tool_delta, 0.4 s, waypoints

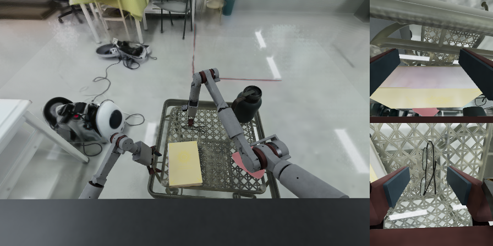R 34 712 525, -4 99 12, 13 -11 99, 54. L -125 801 309, 42 91 4, -9 0 100, 78. Base. Head 0 55. Camera 819, 0 82 58, 100 0 0

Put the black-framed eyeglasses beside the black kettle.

R489506540499500500499 L500500500500500500500 B500500500 E500500
